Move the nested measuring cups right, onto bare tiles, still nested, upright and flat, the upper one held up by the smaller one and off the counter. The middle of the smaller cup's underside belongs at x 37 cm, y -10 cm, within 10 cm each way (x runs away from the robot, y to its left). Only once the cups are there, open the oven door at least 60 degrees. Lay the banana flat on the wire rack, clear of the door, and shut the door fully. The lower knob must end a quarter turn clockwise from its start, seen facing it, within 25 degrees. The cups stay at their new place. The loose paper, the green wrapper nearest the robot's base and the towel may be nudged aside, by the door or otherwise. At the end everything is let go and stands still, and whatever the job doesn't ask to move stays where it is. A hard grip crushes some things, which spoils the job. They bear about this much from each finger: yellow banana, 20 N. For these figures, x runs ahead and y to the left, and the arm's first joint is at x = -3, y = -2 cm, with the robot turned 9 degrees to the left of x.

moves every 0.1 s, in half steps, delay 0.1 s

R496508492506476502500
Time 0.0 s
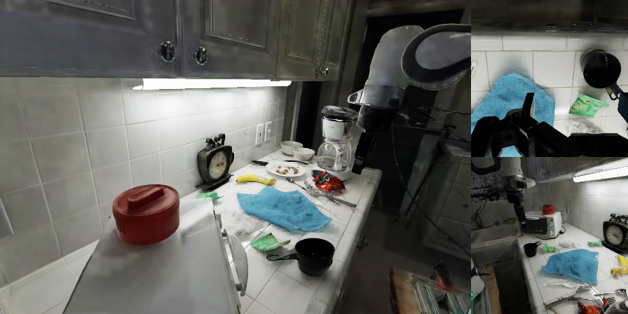C520 R583559394486599492444485418084e677487315

R492516483509450504500
R490526476516426506493
R487530472520414509493
R487530469521406512490
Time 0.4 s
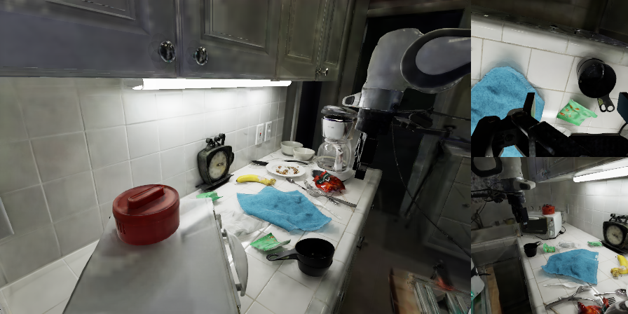C520 R581561392488599492465489407079e679487317

R489528466520404513500
R489528466520402513492
R487528465522402514500
R487528465522400514493
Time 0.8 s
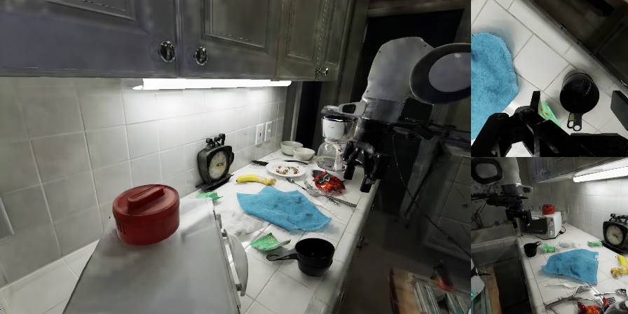C520 R579566387488599496513497401070e685490321

R486528464522400514500
R486528464519400515493
R483528464519402515500
R483526464519402515493
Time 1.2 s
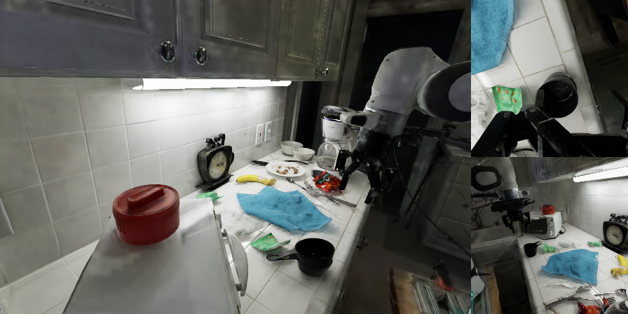C520 R577571383486599499559508420063e692494326

R483526464519400515500
R481530463519402515492
R481532463519404515500
R476552464516410516494
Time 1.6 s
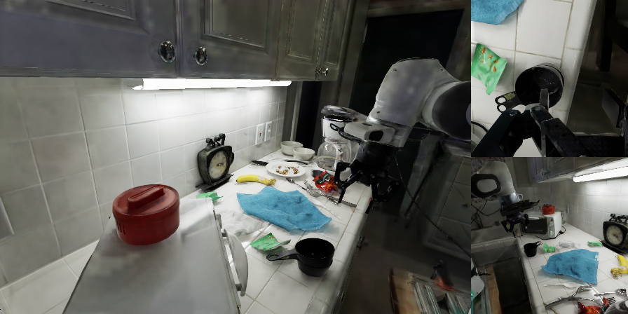C520 R575577378482598500592517464053e698499334

R470570466514416514500
R467588470509436511500
R466600475506456509500e472482556
R476572486504474505500e472480542
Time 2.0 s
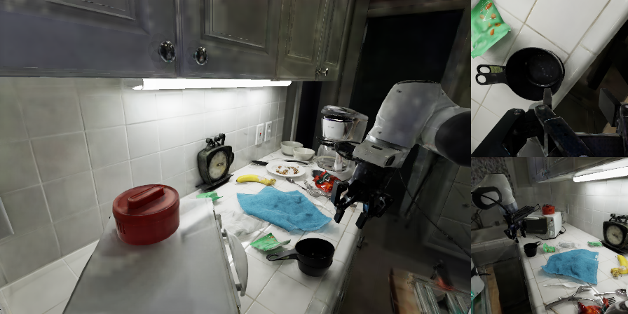C520 R572587374478598500597522496051e699501340

R483544493502484504500
R487516501501492503500
R489502505501494503500
R491498503
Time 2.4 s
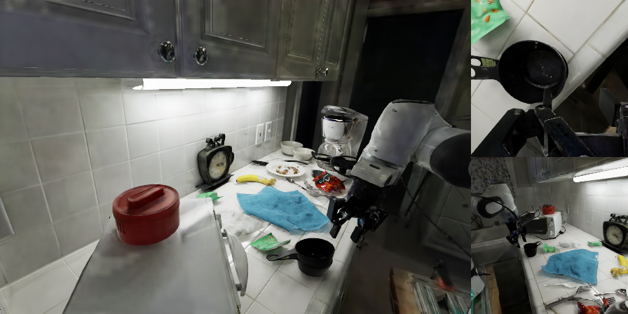C520 R570595372478597499597522504051e697499344

R491498503
R492498504
R495498504
R496498502
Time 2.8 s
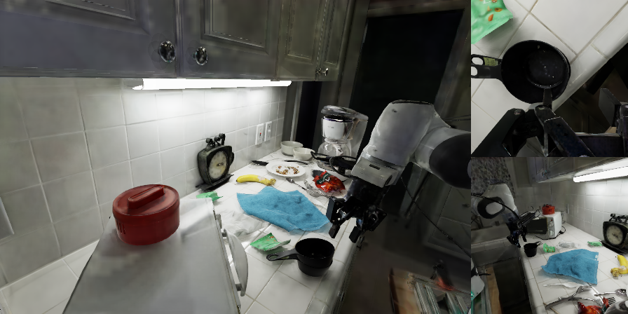C520 R569595372476597499597524505051e696499344

R498498503
hold
hold
hold
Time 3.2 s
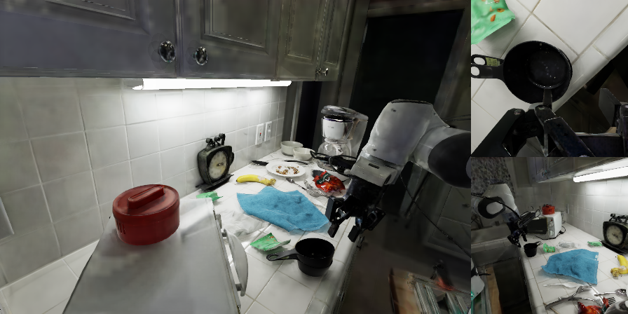C520 R569594373476597498597524506051e696499345

hold
hold
R499524504500496500500
R496548509500490500500
R493568507500490500500
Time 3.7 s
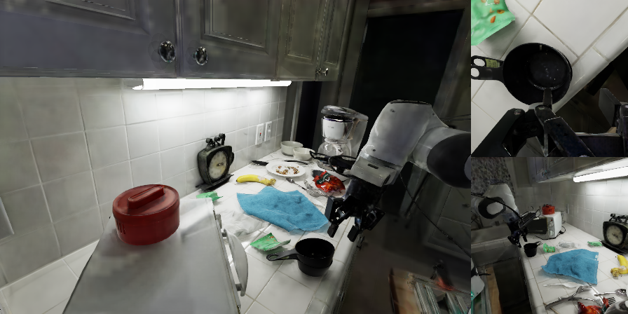C520 R569595374476597499597524507051e695498345

R490580501498492499500
R489582495
R487582494
R489570495
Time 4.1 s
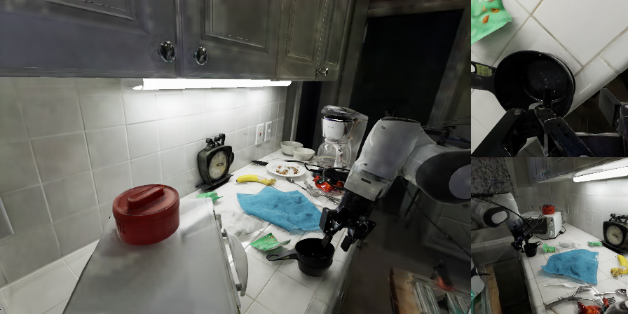C520 R566607374475597497596525510051e685492349

R493558496e424466526
R498538496e453480519
R499520497
R497504498500504500460
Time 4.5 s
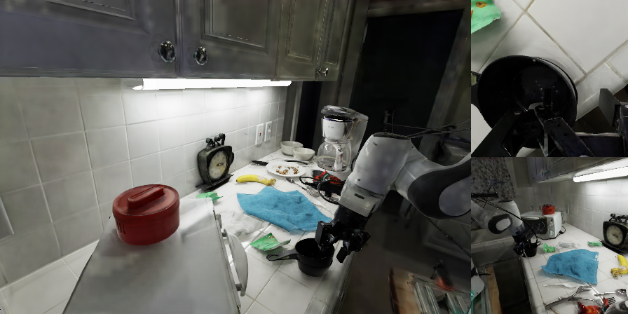C520 R566614374477597497596524513051e676487352

R497498498500506500460
R498498496499506502460
R498498496499504502462
R499498494499502502471
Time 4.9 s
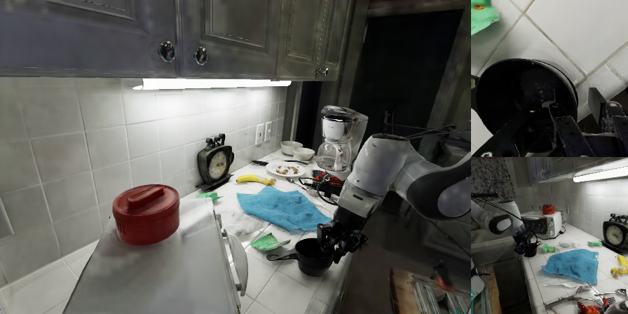C520 R566614374477597497597524511024e675487353

R502500494500500500481
R502500494500500500490
R502500494500500500493
R503500495500500500493
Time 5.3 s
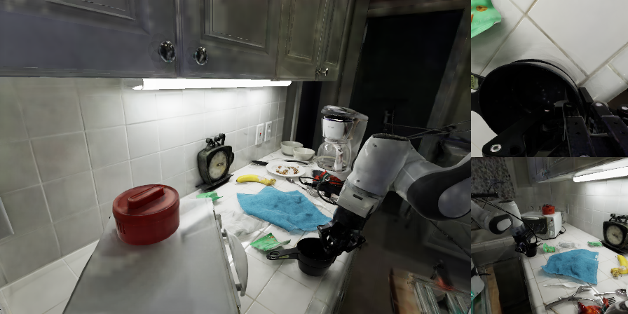C520 R565614374476597498597524511007e675487353

R503500495500500500493
R503500495
R503500495
R503500495
R502500497
R503488499
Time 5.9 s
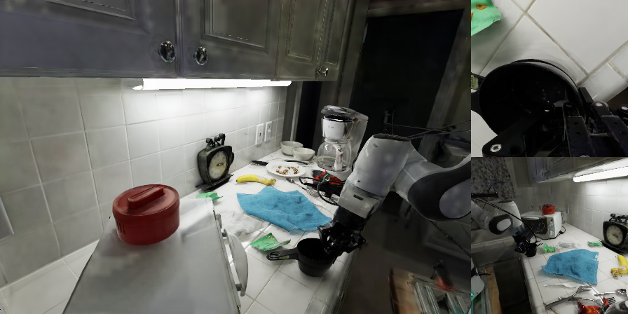C520 R565614374476597498596524511007e675487353

R502476501
R502450504
R501426506
R499420509
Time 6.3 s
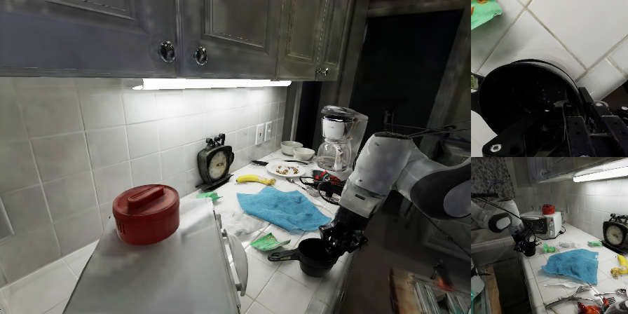C520 R566612373477597498597523512007e678488352

R496422509e581554501
R497442508e559542506
R498462506
R497476505
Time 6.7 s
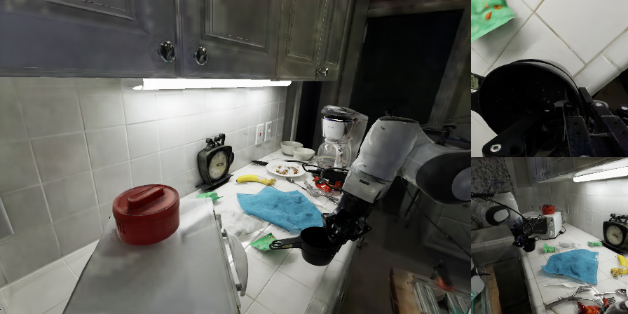C520 R566603373476597498596524511006e688494351

R497486505
R497490505
R497492505
R496490507
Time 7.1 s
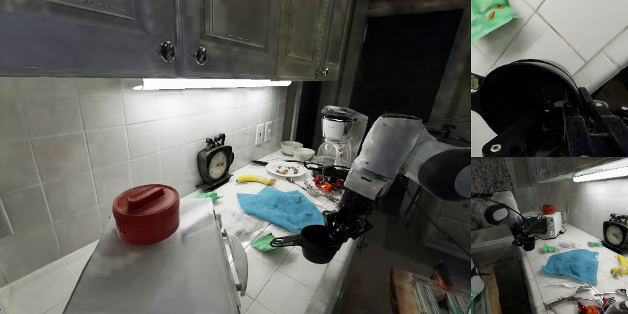C520 R566602373476597498596524511006e690495351

R495492504
R494494501
R497498498
hold
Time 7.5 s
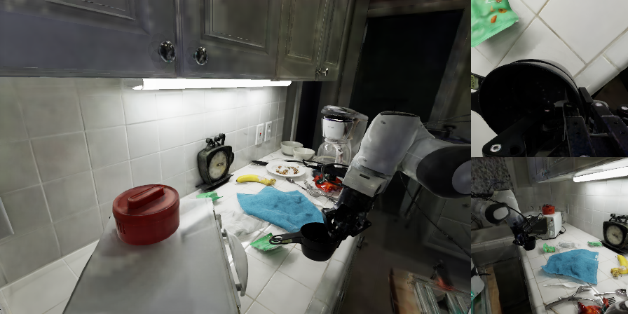C520 R566601374476597498597524510006e690495352

hold
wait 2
R504502512500516500493
R509502523500532500493
R514504533500546500493
